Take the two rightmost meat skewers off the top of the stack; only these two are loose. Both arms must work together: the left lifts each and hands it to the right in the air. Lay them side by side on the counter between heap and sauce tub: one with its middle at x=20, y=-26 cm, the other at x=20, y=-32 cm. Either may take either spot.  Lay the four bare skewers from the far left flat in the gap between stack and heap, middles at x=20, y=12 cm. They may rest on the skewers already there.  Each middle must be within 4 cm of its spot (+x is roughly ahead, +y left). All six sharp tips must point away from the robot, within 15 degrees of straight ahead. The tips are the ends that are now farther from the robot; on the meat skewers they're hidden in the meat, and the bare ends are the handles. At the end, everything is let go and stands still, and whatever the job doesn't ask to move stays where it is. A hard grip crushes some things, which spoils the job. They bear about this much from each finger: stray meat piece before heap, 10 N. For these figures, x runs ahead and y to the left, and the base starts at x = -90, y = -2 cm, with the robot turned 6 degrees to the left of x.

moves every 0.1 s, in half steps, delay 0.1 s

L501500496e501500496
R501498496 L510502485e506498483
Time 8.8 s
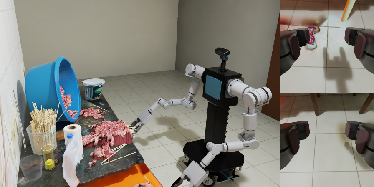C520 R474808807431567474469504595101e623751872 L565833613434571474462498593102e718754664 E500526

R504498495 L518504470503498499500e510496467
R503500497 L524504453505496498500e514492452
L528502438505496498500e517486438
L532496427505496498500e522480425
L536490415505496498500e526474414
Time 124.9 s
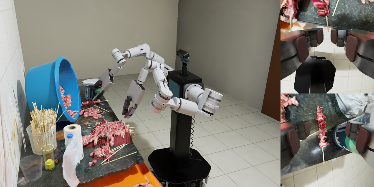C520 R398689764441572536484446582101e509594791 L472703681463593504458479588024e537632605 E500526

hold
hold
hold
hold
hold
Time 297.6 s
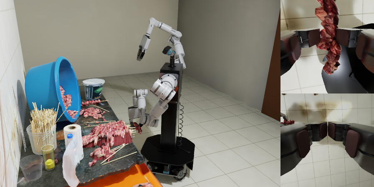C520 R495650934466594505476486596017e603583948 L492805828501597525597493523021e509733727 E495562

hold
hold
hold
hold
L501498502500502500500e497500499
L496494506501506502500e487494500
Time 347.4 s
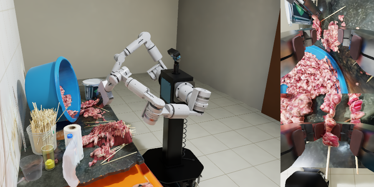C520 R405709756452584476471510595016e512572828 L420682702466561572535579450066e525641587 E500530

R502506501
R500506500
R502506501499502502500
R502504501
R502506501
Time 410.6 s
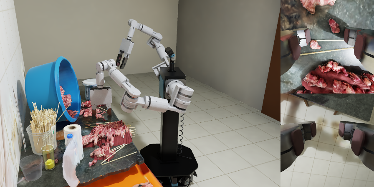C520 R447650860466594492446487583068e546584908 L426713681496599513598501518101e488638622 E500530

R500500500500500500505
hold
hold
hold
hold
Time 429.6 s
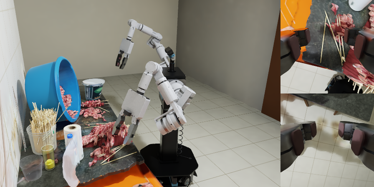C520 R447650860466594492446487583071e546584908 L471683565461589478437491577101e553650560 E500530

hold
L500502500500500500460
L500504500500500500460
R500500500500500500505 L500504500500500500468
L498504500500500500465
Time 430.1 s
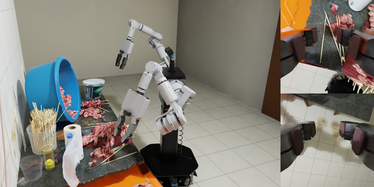C520 R447650860466594492446487583073e546584908 L471683565461589478437491577026e553650560 E500530

L498506500
L500506500500500500505
R498500500500500500505 L500506500
L500506500e492512501
L500504500e492512501
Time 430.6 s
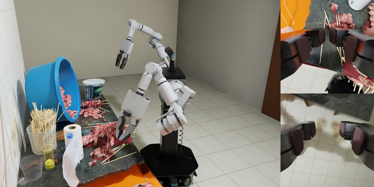C520 R447650860466594492446487583069e546584908 L471685565461589478437491577025e553651560 E500530

L500506502
R500500500500500500506
hold
hold
hold
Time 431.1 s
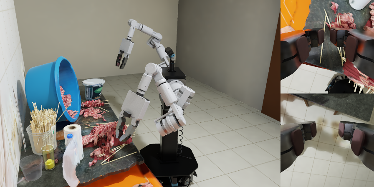C520 R447650860466594492446487583069e546584908 L471685565461589478437491577025e552652560 E500530

hold
hold
hold
hold
hold
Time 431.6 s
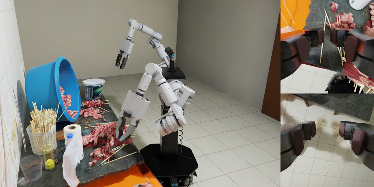C520 R447650860466594492446487583073e546584908 L471685565461589478437491577024e552652560 E500530

hold
hold
R500500500500500500505
hold
hold
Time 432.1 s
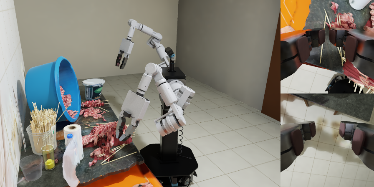C520 R447650860466594492446487583069e546584908 L471685565461589478437491577024e552652560 E500530

hold
R500500500500500500506
hold
hold
hold
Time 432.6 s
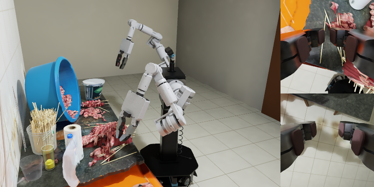C520 R447650860466594492446487583070e546584908 L471685565461589478437491577026e552652560 E500530

hold
hold
hold
hold
hold
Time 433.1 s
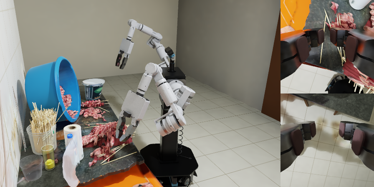C520 R447650860466594492446487583073e546584908 L471685565461589478437491577024e552652560 E500530

hold
hold
R500500500500500500505
hold
hold
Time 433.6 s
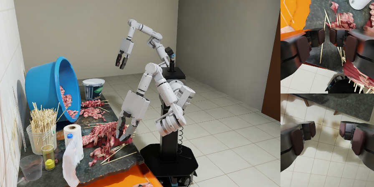C520 R447650860466594492446487583069e546584908 L471685565461589478437491577023e552652560 E500530

hold
R500500500500500500506
hold
hold
hold
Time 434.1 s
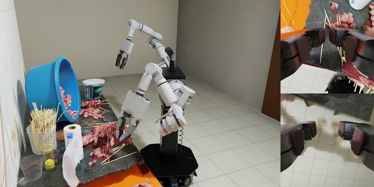C520 R447650860466594492446487583071e546584908 L471685565461589478437491577025e552652560 E500530

hold
hold
hold
R500500500500500500505
hold
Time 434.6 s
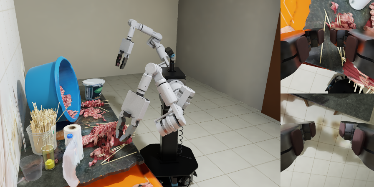C520 R447650860466594492446487583073e546584908 L471685565461589478437491577025e552652560 E500530

hold
hold
R500500500500500500505
hold
hold
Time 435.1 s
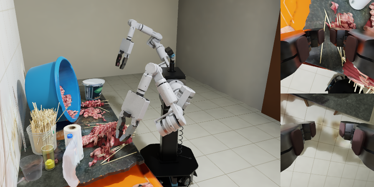C520 R447650860466594492446487583068e546584908 L471685565461589478437491577023e552652560 E500530

hold
hold
L500514502508494499500e508502499
L498548504530480496500e526508494
R500500500500500500506 L498578506553462491500e543516491
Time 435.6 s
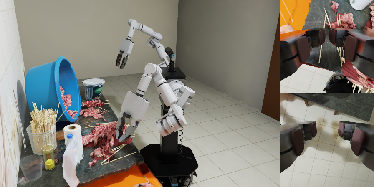C520 R447650860466594492446487583072e546584908 L470690566463592485432484572025e555653560 E500530

L496588500565450492500e551520491
L493576491559452494500e549520493
L497550488538466496500e532514496
R500500500500500500505 L498520494516486499500e514506499
L500504498
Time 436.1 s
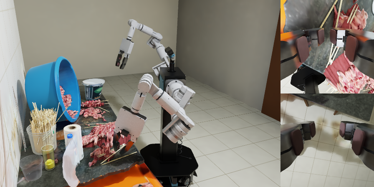C520 R447650860466594492446487583072e546584908 L469706565468594512413466535026e564657558 E500530

hold
hold
hold
hold
hold
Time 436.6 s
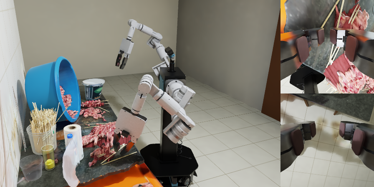C520 R447650860466594492446487583068e546584908 L469706564468594512413466535024e564657558 E500530

hold
hold
hold
hold
R500500500500500500505
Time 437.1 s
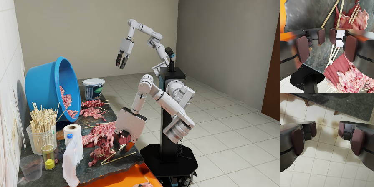C520 R447650860466594492446487583073e546584908 L469706564468594512413466535024e564657558 E500530

hold
hold
hold
R500500500500500500505
hold
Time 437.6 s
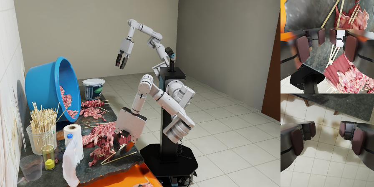C520 R447650860466594492446487583072e546584908 L469706564468594512413466535026e564657558 E500530

hold
hold
hold
hold
hold
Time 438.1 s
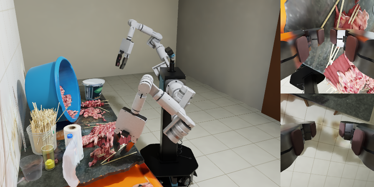C520 R447650860466594492446487583068e546584908 L469706564468594512413466535025e564657558 E500530

R500500500500500500505
hold
hold
hold
R500500500500500500505
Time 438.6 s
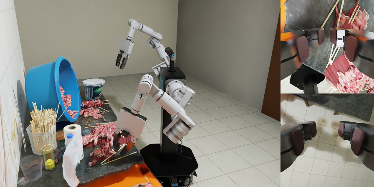C520 R447650860466594492446487583073e546584908 L469706564468594512413466535023e564657558 E500530

hold
hold
hold
R500500500500500500505
hold
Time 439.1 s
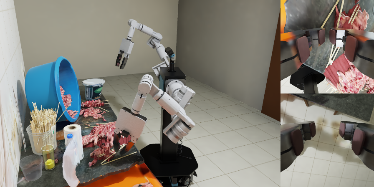C520 R447650860466594492446487583072e546584908 L469706564468594512413466535024e564657558 E500530

hold
hold
hold
hold
hold
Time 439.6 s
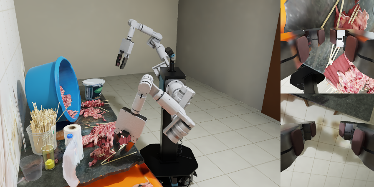C520 R447650860466594492446487583067e546584908 L469706564468594512413466535026e564657558 E500530

R500500500500500500505
hold
hold
hold
R500500500500500500506
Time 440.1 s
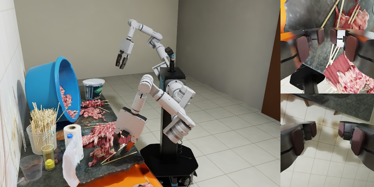C520 R447650860466594492446487583072e546584908 L469706564468594512413466535025e564657558 E500530

hold
hold
hold
hold
hold
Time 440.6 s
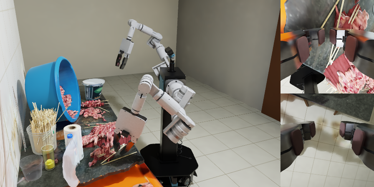C520 R447650860466594492446487583071e546584908 L469706564468594512413466535023e564657558 E500530

hold
R500500500500500500505
hold
hold
hold
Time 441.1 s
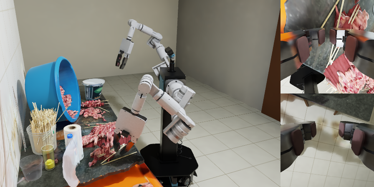C520 R447650860466594492446487583068e546584908 L469706564468594512413466535026e564657558 E500530

R500500500500500500505
hold
hold
hold
R500500500500500500505
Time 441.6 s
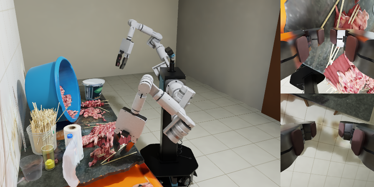C520 R447650860466594492446487583073e546584908 L469706564468594512413466535025e564657558 E500530

hold
hold
hold
hold
hold
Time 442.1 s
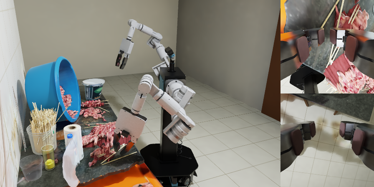C520 R447650860466594492446487583070e546584908 L469706564468594512413466535023e564657558 E500530

hold
R500500500500500500505
hold
hold
hold
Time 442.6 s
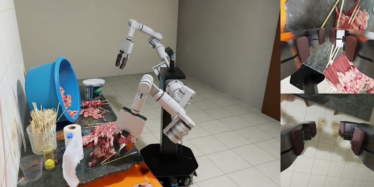C520 R447650860466594492446487583067e546584908 L469706564468594512413466535025e564657558 E500530

R500500500500500500506
hold
hold
hold
hold
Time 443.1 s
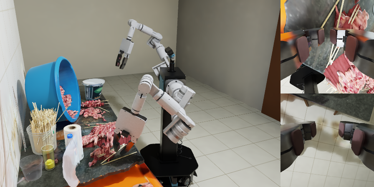C520 R447650860466594492446487583073e546584908 L469706564468594512413466535026e564657558 E500530

hold
hold
R500500500500500500505
hold
hold
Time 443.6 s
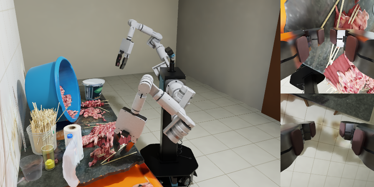C520 R447650860466594492446487583069e546584908 L469706564468594512413466535024e564657558 E500530

hold
R500500500500500500506
L498512502
L498524506
L498528506
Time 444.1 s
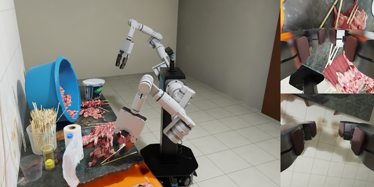C520 R447650860466594492446487583070e546584908 L468707565467594512413465535024e565658558 E500530

L498528504
L500530502
L502530500
L502518500
L512506507
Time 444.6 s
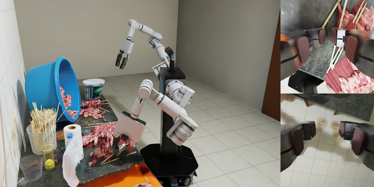C520 R447650860466594492446487583073e546584908 L468713565467593513413464535023e569660558 E500530

L521502517
L525498518
R502500500500500500505 L525500516
L525500514
L525500516
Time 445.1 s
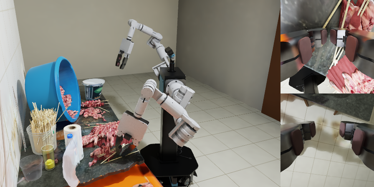C520 R447650860466594492446487583069e546584908 L473713569467594513413465535024e572662558 E500530

L525500516
R500500500500500500506 L515500509
L515500509
L521502513
L525502516
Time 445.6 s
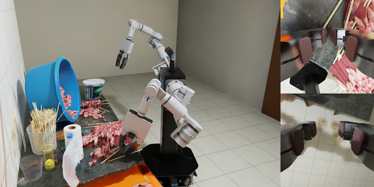C520 R447650860466594492446487583071e546584908 L478713573467593513413464535024e576664558 E500530

L525500516
L521500513
L519500511
R500500500500500500505 L517500511
L515500511
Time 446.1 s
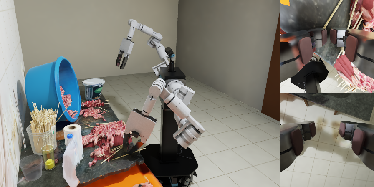C520 R447650860466594492446487583073e546584908 L483713577467593513413464535024e579665558 E500530

L513500509
L508488504
L502476500
L498472500
L498472500
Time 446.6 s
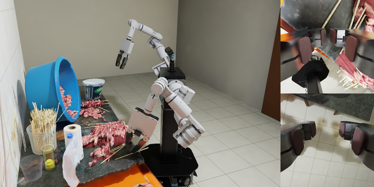C520 R447650860466594492446487583068e546584908 L486710577468594513413466535026e578665558 E500530

R500500500500500500505 L498470500
L498482500
L498494502
hold
R500500500500500500505
